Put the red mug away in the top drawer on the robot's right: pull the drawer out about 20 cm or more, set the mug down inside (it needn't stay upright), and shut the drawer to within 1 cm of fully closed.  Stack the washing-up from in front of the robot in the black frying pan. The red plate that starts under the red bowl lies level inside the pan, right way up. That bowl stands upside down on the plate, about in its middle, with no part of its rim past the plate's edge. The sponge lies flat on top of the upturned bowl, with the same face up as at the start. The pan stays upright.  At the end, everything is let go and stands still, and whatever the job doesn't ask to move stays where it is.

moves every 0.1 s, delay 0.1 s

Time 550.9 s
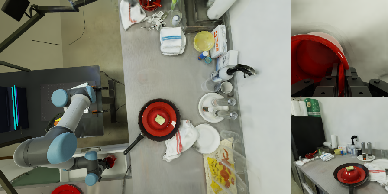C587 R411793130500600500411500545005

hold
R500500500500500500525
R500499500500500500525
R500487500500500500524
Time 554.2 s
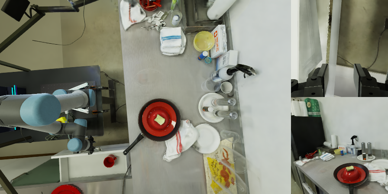C587 R395771170503596471487529595030

R498503505499504499500
R500501501
R500501500
hold
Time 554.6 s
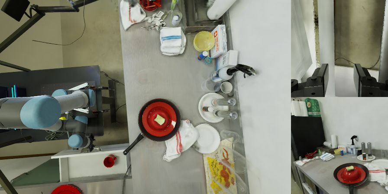C587 R395773172502595470493530595030

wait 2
R500505498
R500511497
R500515496
R500514496
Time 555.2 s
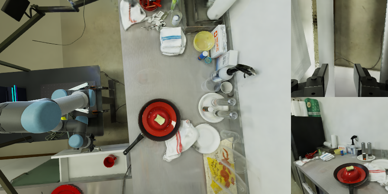C587 R395775171502595470493531595030

R501513495
R501513494
R501509491
R501505488
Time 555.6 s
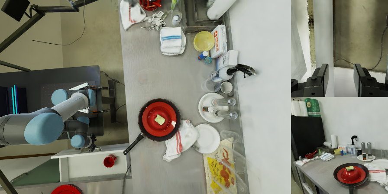C587 R395780170502595470493530595030

R501501486
R501500487
R501500486498500500500
R502501484497500500500
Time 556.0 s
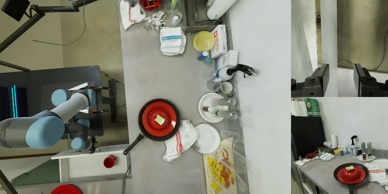C587 R395780165502595469493531595030

R502501482496500500500
R502501483496500500500
R502501483496500499500
R502501485497500499500
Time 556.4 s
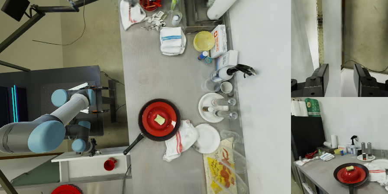C587 R396781159502594465493535593030

R502501485497500499500
R502501485497500500500
R502501482496500500500
R502501482496500500500
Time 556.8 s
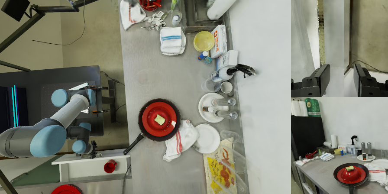C587 R396781154503592461494539592030

R502501482496500500500
R502500484496500500500
R502500484496500500500
R502500484496500499500
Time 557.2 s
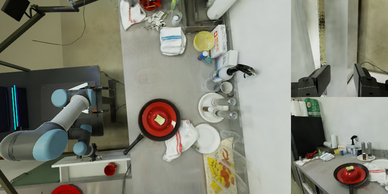C587 R396781148503590457494543590030

R502501482496500499500
R502501482496500499500
R502501482496500500500
R502500484496500500500
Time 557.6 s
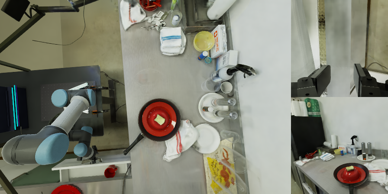C587 R397782142503588453494547588030

R502500484496500500500
R502500483496500499500
R502500482496500499500
R502500482496500500500
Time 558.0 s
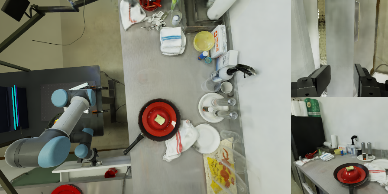C587 R397782137504586449494551586030

R502500482496500500500
R502500484496500500500
R502500484496500499500
R502501484496500499500
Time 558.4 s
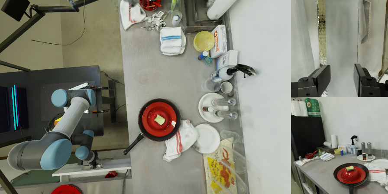C587 R398782131504583445494555583030

R502501482497500500500
R502501482497500500500
R502500482497500500500
R502500485496500499500
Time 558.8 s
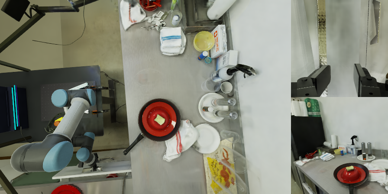C587 R398782125504581442494558581030

R501500485497500499500
R501500484497500500500
R502501482497500500500
R502501482497500500500
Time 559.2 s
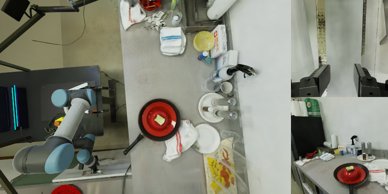C587 R398782120504579439494561579030

R502501482497500499500
R501500485
R501500488
R501500490
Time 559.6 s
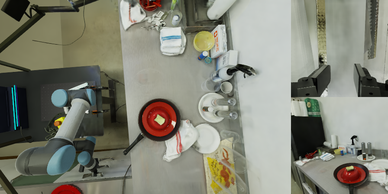C587 R399783114505577436495564577030

R501500490
R501500491
R501500491
R501501491
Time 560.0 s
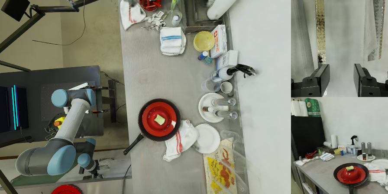C587 R399783111505577436495564577030

R500491506
R499482522
R497472536499500500522
R497469538499500500522
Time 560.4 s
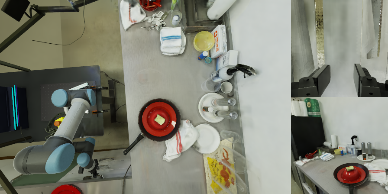C587 R399779115505577437495564577031

R496466541499500500540
R496464543500500500540
R497477528500500500533
R499489512499500500523
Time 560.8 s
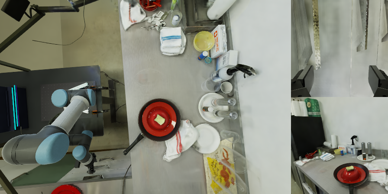C587 R398768130505577436495564577068

R500499499499500500510
hold
hold
hold
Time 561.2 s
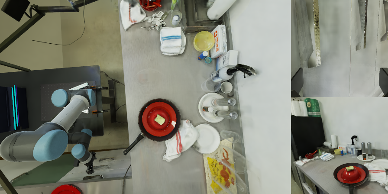C587 R398766131505577436495564576085

hold
hold
hold
hold
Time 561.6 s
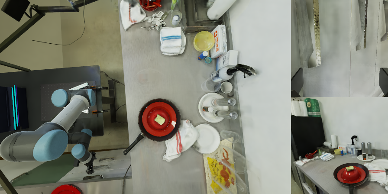C587 R398766131505577436495564576085

hold
hold
hold
hold
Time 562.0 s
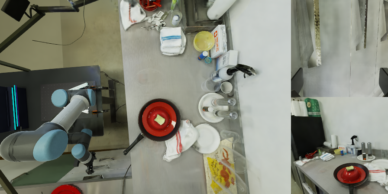C587 R398766131505576436495564576085

hold
hold
hold
hold
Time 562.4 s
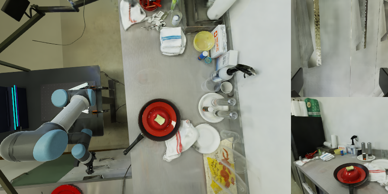C587 R398766131505576436495564576085

done
